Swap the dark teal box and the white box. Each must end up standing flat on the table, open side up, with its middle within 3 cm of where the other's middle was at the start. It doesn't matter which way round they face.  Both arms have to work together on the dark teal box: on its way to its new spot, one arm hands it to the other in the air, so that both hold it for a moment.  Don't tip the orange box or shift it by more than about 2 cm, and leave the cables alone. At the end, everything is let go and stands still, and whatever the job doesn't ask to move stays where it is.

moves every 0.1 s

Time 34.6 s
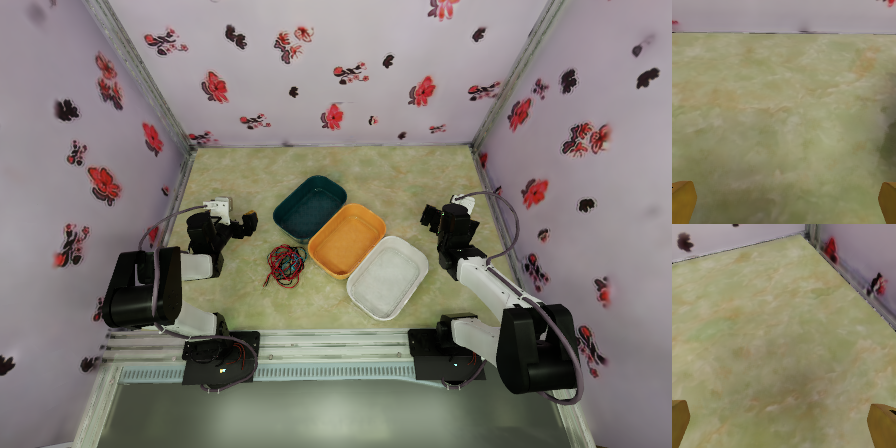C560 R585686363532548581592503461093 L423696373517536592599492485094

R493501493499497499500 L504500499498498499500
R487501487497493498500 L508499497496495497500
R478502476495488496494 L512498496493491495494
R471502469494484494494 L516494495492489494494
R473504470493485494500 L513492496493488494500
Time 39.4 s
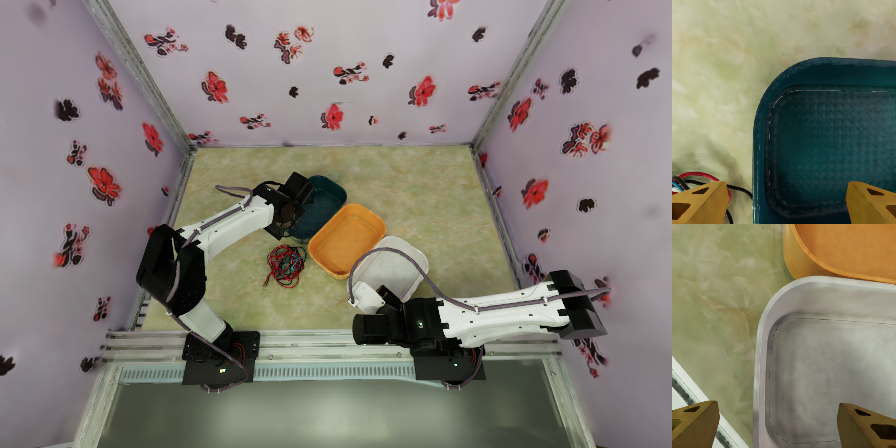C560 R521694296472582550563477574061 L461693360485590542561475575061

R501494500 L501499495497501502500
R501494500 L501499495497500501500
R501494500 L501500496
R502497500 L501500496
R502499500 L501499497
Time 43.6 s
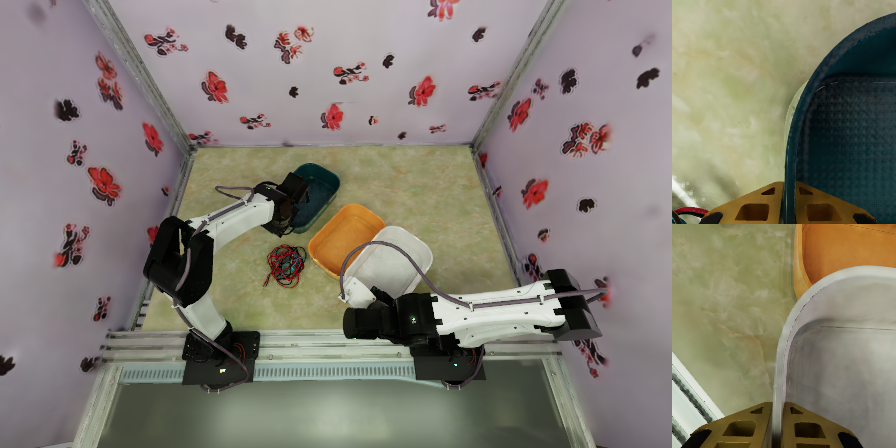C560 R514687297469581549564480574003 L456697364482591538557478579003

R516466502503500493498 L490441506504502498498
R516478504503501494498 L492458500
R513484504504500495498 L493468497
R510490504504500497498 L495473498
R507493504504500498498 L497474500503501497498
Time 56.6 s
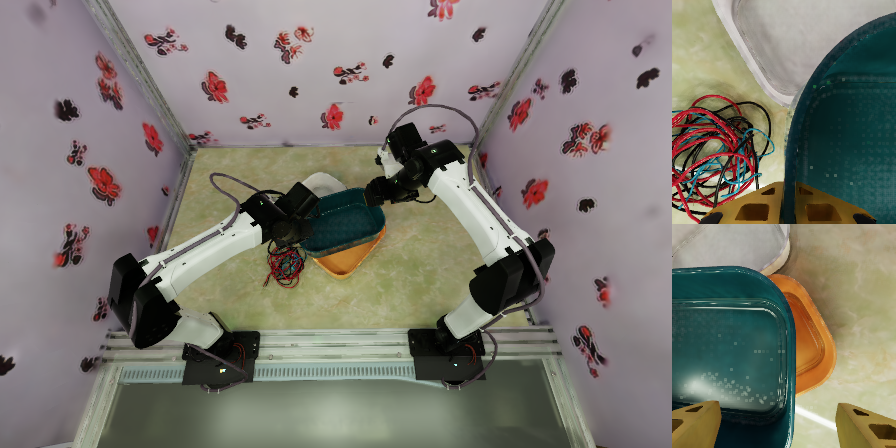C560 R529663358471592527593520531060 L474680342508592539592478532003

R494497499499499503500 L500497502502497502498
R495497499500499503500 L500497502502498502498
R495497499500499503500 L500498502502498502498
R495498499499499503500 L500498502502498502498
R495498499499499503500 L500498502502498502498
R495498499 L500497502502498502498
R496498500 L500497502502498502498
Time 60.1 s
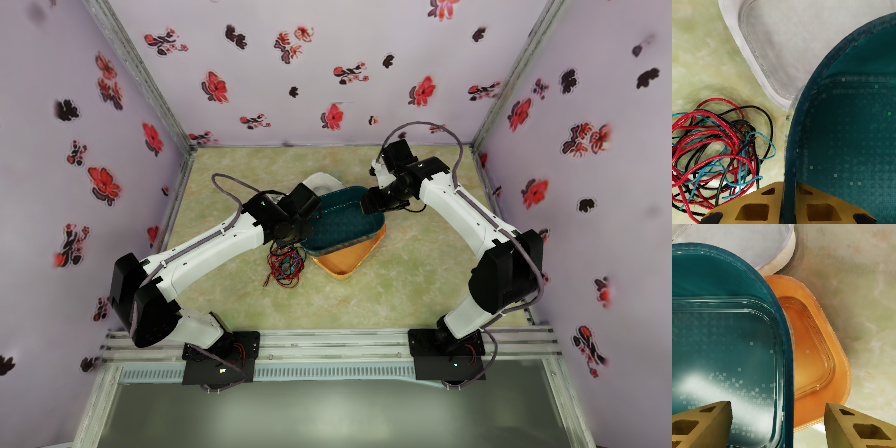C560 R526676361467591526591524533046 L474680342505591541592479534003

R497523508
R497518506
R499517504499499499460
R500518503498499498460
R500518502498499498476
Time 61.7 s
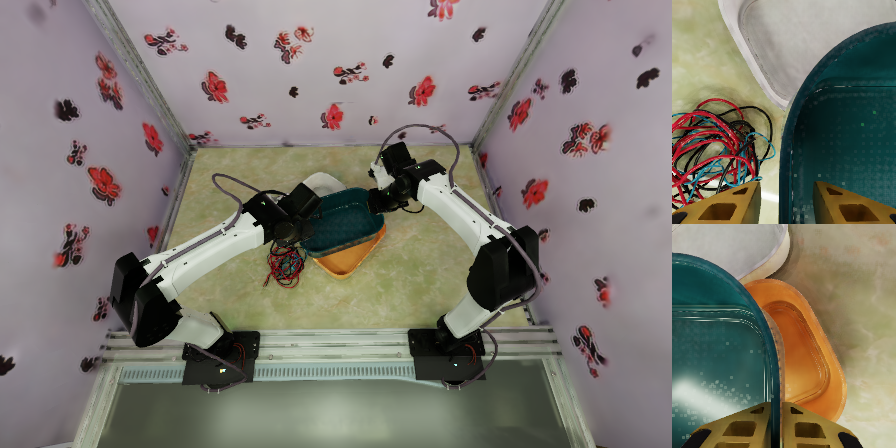C560 R527680363468591527591522535003 L474680343505591541592479534027

R497510501
R497508501
R497508501
R497508501 L499491495499500500521
R497508501 L498481490499500500521
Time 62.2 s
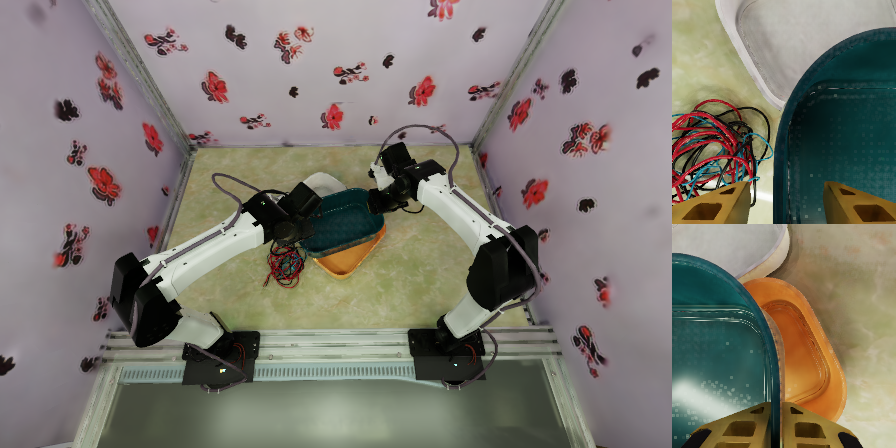C560 R527680363468591527591522535003 L475678343506590542592478533043

R497508501 L494469484499500500523
R497508501 L488464478497500502513
R498505501 L482463475497499502507
R498502501 L467471482497498503500
L454483490496498504500
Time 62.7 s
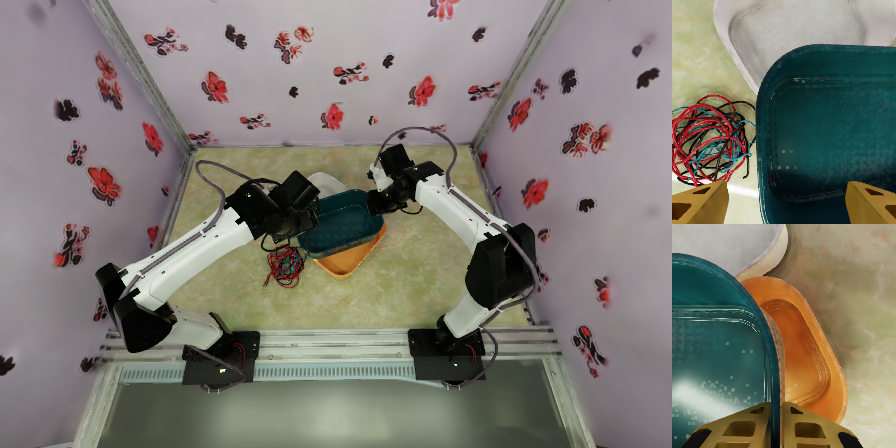C560 R527682363468591526591522534003 L474664340510589544592475531060

L445491497495498504500
L456496498495499504500
L460498498496501503500
L460499498496503503500
L454498501496502502500
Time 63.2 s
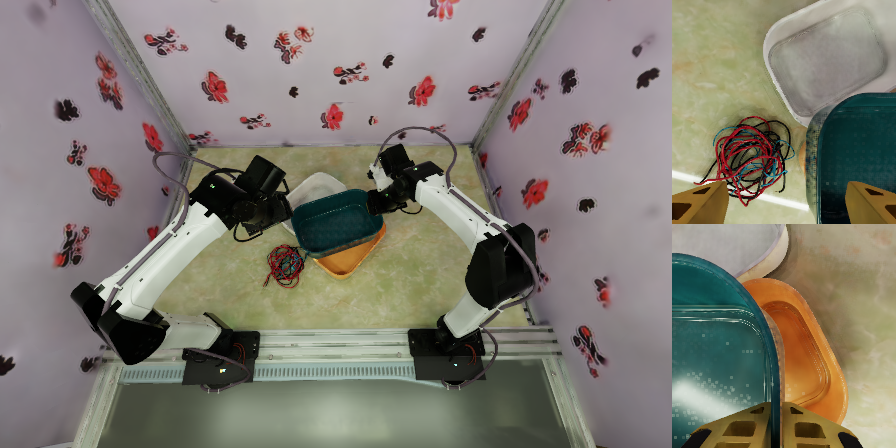C560 R527682363468591526591522535003 L458660344507589544591476535060

L462500498496502503500
L470498495495504502500
L477495494495505502500
L477491495496503501500
L479489496497502501500
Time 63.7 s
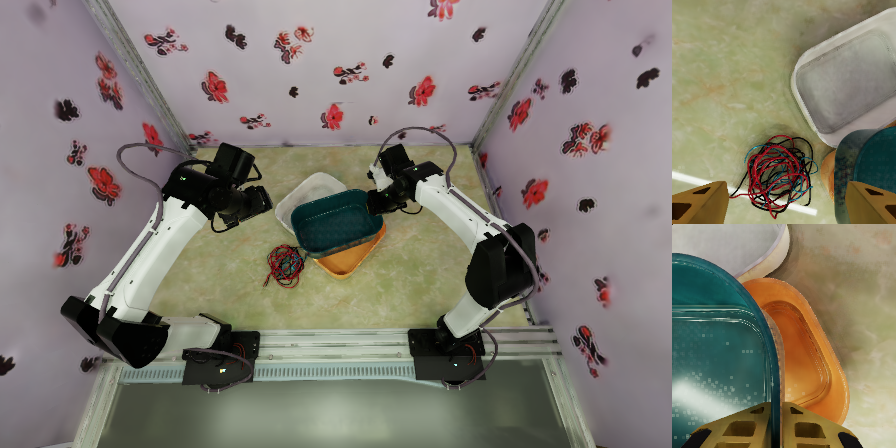C560 R526682363467591526591523535003 L447656347506589544591477534060

L483493494496502500500
L486497492495502500500
L489498492495502500500
L492498492495501501500
L493497493495501500500
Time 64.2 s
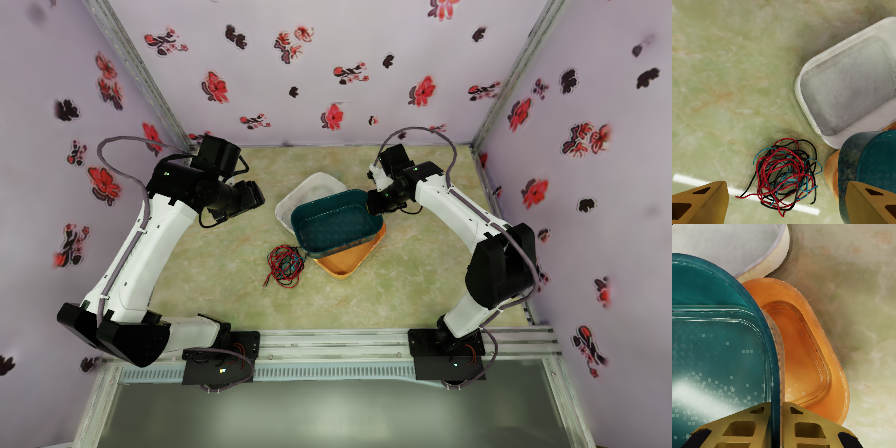C560 R526682363467591526591523535003 L444652348507589545592477532060

L493498494495500500500
L492500494494500501500
L493503494494500501500
L494505493494500501500
L495507493494499500500
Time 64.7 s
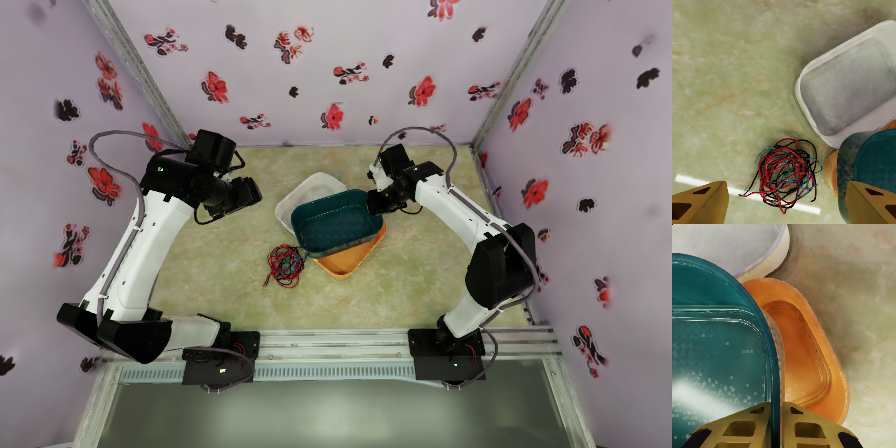C560 R526682363467591526591523535003 L443650348506589545592478532060

L496507494495499500500
L496506494495499500500
L496506495495499500500
L496506495495499500500
L496506495495499500500
L496506494495499500500
L496506494496499500500
L496505495496499500500
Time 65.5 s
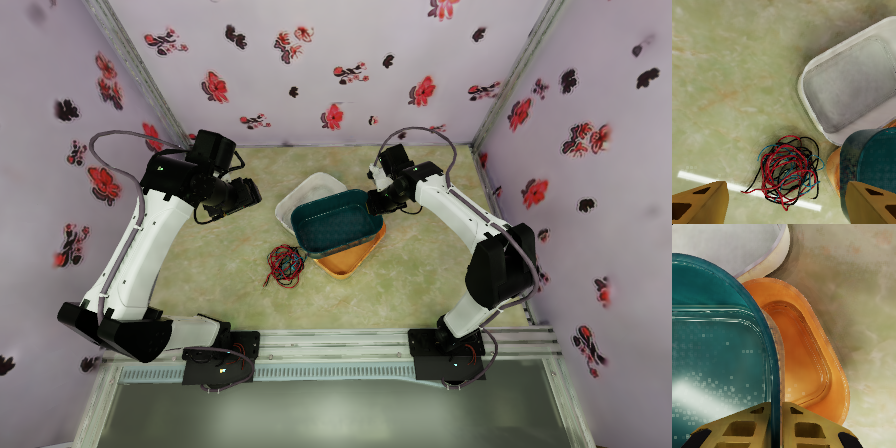C560 R526682363467591526591523535003 L443650347506590543592478532060

L497505496497499500500
L497505496497500500500
L497504496497500500500
L497504496497500500500
L497504496497499500500
L497504496497499500500
L497504496497499500500
L497504496497499500500
L497504496497499500500
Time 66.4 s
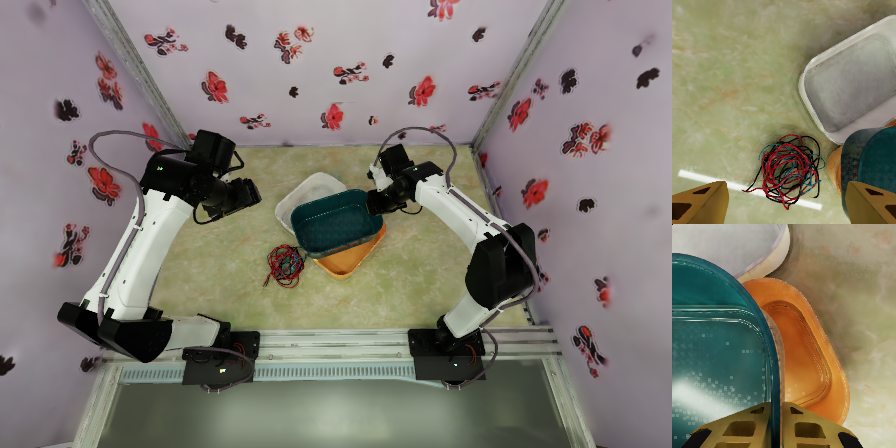C560 R526682363467591526591523535003 L442651347506590542592479532060

L498504497
L499503498
L500503499
L500502499
L500502499
L500502499
R507499495499497501498 L500502500
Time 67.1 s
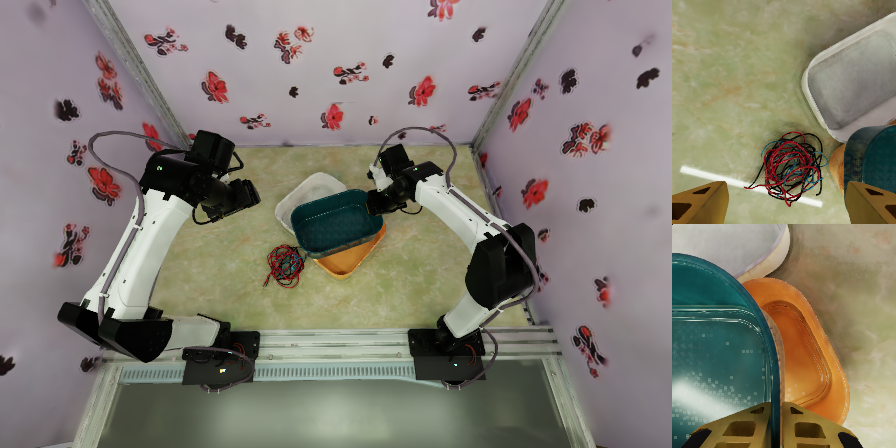C560 R526682363467591526591523535003 L442651346506591541592479533060

R513498490499494501498 L500502500
R524496482499488501498
R534490476500483501498
R530485477501485501498
R530481472502482502498
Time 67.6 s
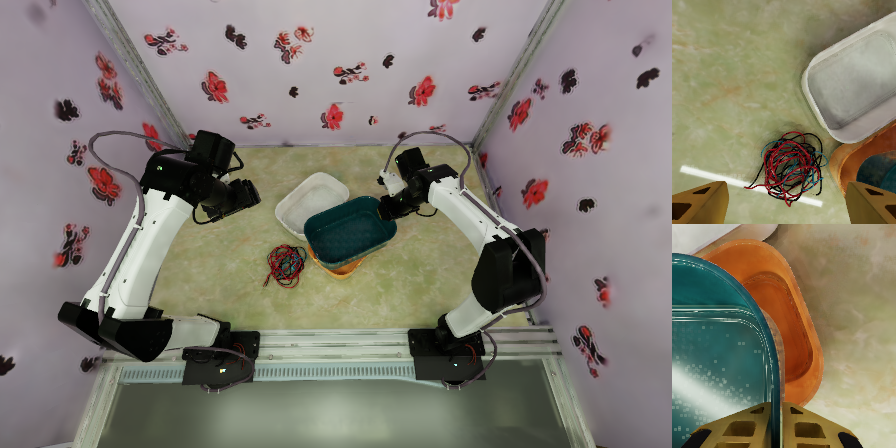C560 R535683359464591521586524545003 L442651347506591541592479533060

R530483467500479502498
R528488466499480502498
R532490464498480501498
R531491460498477502498
R527492462497479502498
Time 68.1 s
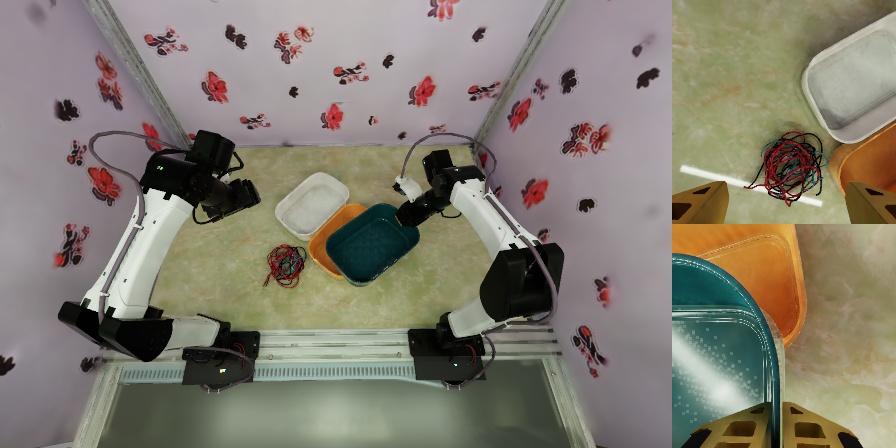C560 R547681353459590514575524562003 L442651347506591541592479533060

R525502462497483501498
R522513461498485501498
R520517463497488501498
R513522473499491501498
R504526483501494501498
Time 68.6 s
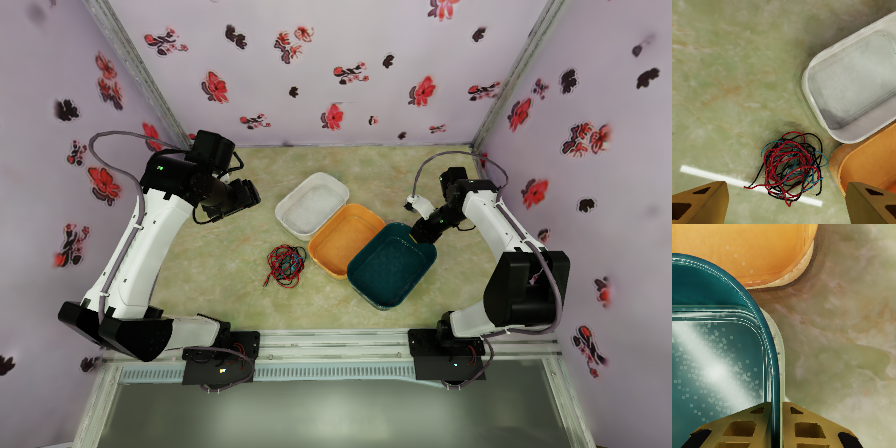C560 R555690343459591505566526570003 L442651347506591541592479533060

R500528488502496502498
R500526495504498502498
R499523500505498502498
R499520501504499502498
R499519501503499502498
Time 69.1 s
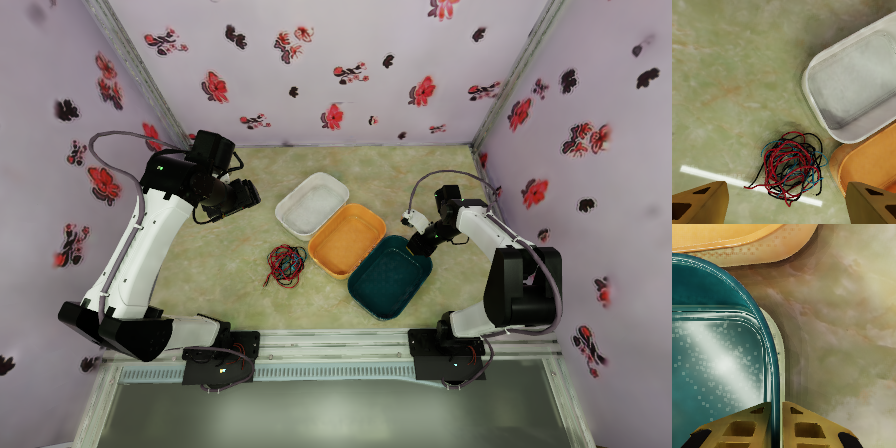C560 R555702340459591507565524572003 L442651347506591541592479533060

R499513500
R499509498
R499502497499499501540
R499499495498499501540
R505488493497499501540
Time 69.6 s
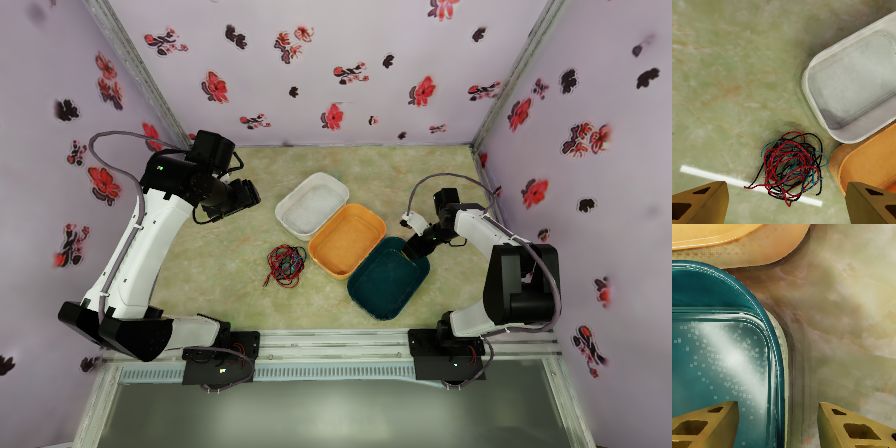C560 R555705342458590509565522573044 L442651347506591541592479533060

R512477492497500501520
R519460493497499501512
R524444495
R523437499
R520438497497497500500
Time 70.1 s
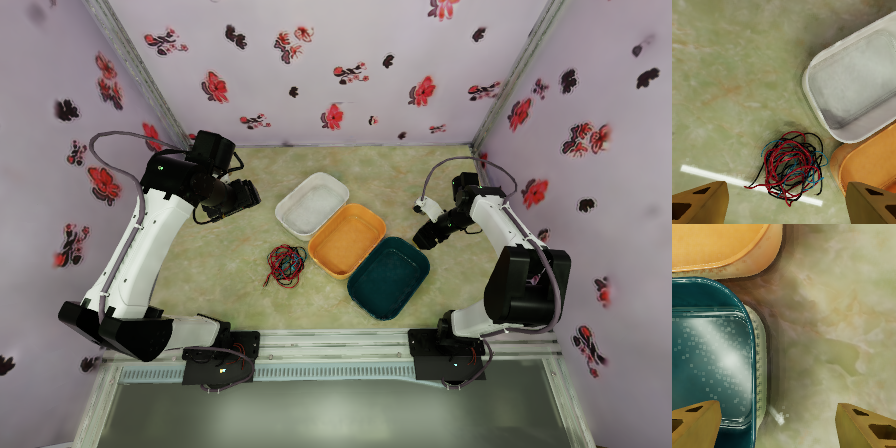C560 R563690347459590513566520572059 L442652346506591541592479533060

R514450493494497501500
R511463489492497501500
R507479485490498502500
R505487484490498501500
R502491485492498501500
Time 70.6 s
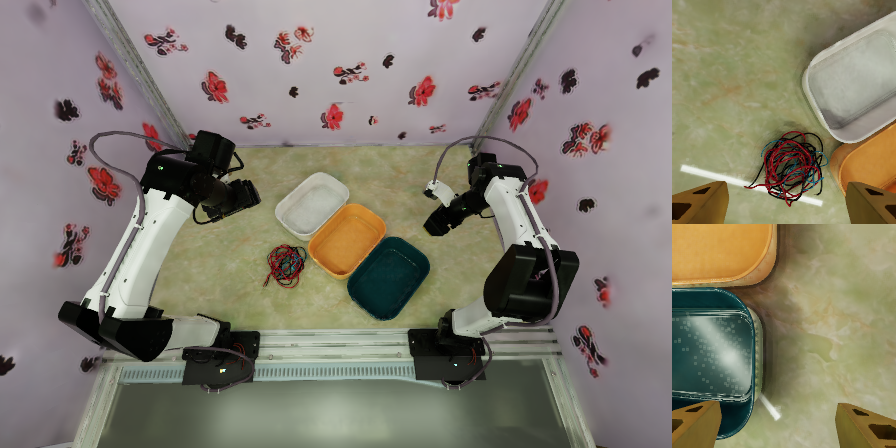C560 R566679349458590512565520573060 L442652346506591541592479533060

R502492487493499501500
R502494488494499501500
R502494488495499501500
R502494489495499501500
R502494489496499501500
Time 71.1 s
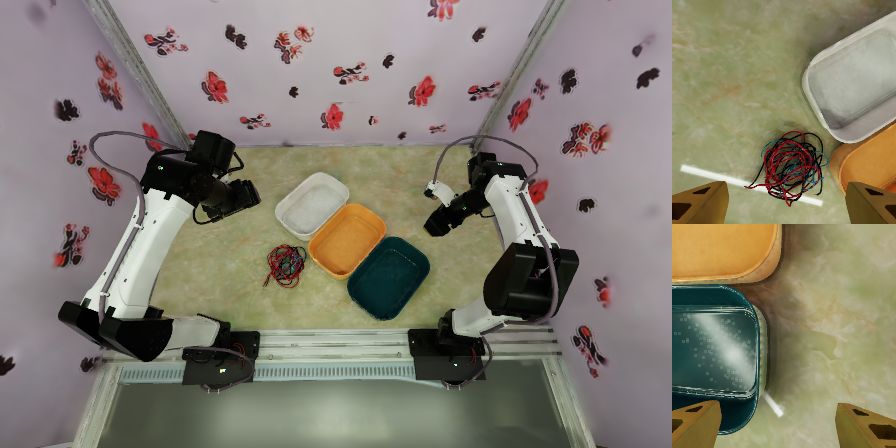C560 R566679349458590510564521574060 L442652346506591541592479533060

R502494490496500501500
R502494490496500501500
R502494490496500501500
R502494490496500501500
R502494490496500501500
R502494490496500501500
R501494491496500501500
R500495493497499501500
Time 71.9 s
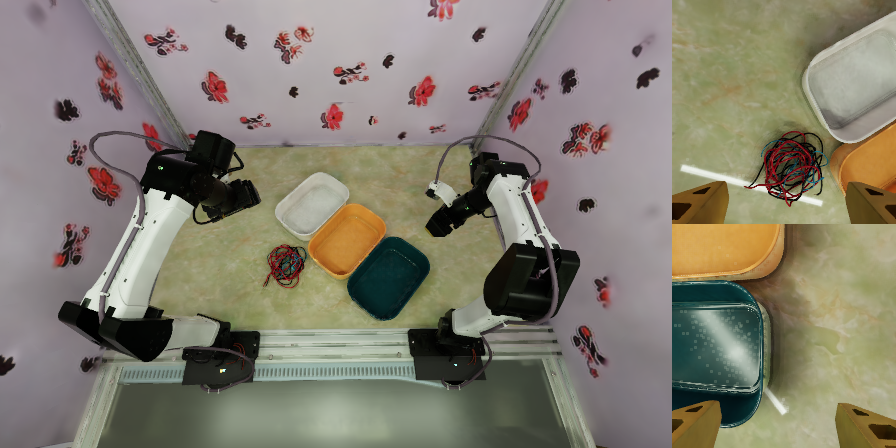C560 R567678347458590509564523573060 L442652346506591541592479533060

R499497494
R499499495
R500499496
R500499497
R500499497
R500499498
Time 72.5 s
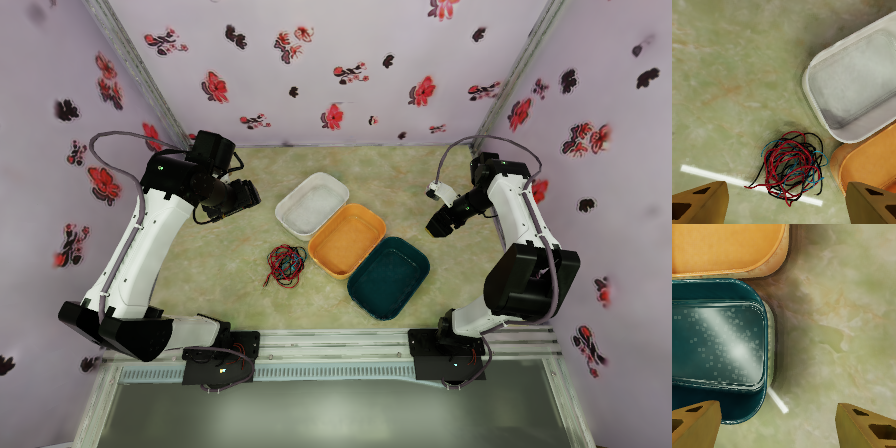C560 R567677347457590508564524573060 L442652346506591541592479533060

R500499498
hold
hold
hold
hold
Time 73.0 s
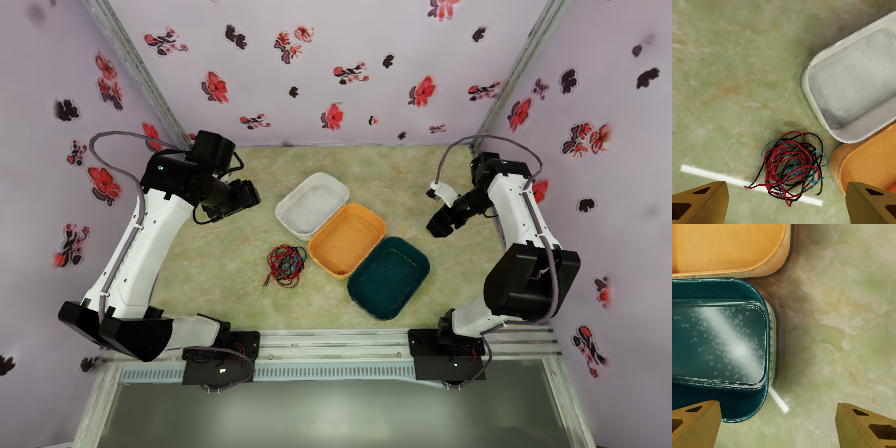C560 R567677346457590507564524573060 L442652346506591541592479533060

hold
hold
hold
hold
hold
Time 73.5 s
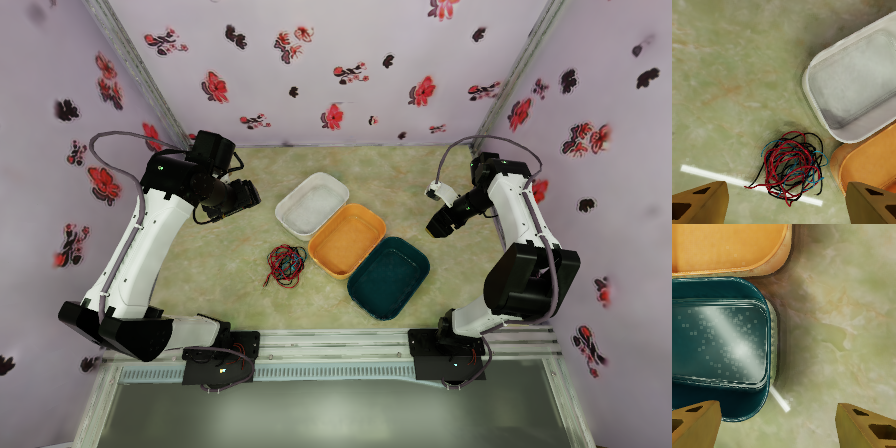C560 R567677346457590507564525573060 L442652346506591541592479533060

hold
hold
hold
hold
hold
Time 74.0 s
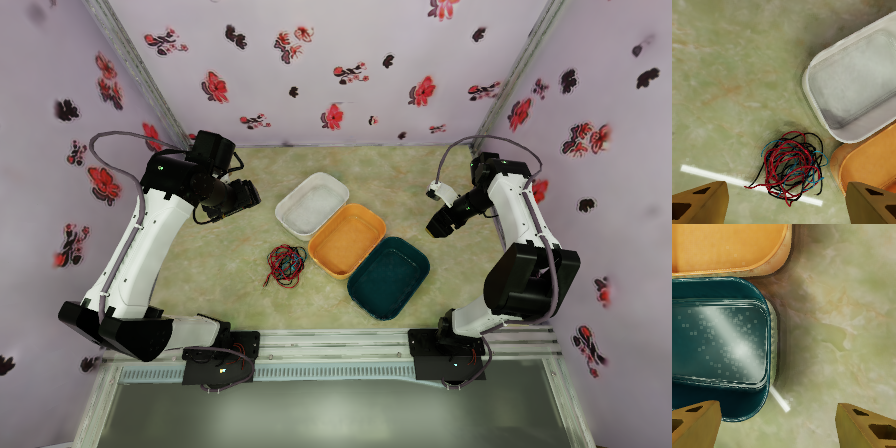C560 R567677346457590507564525573060 L442652346506591541592479533060

hold
hold
hold
hold
hold
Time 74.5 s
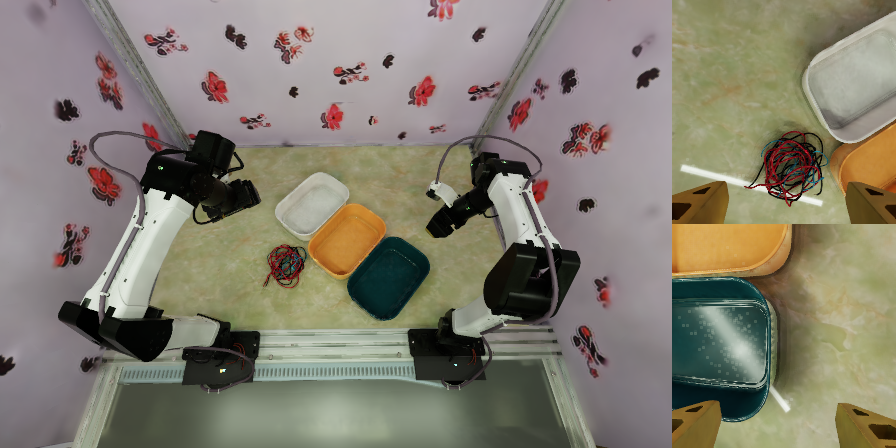C560 R567677346457590507564525573060 L442652346506591541592479533060

done
